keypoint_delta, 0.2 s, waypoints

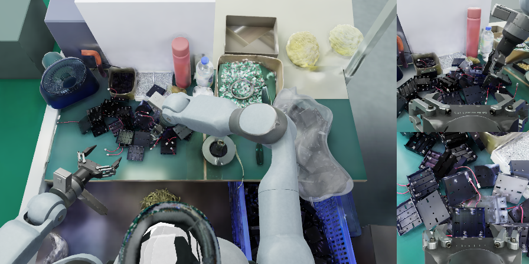R -164 1185 584, -31 93 21, 57 0 82, 78. L -318 1064 434, 38 47 80, 90 0 -44, 102. Camera 1236, -1 90 43, 100 1 0

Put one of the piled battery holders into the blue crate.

R499503500523500532477500467 L500500500504500498496500502
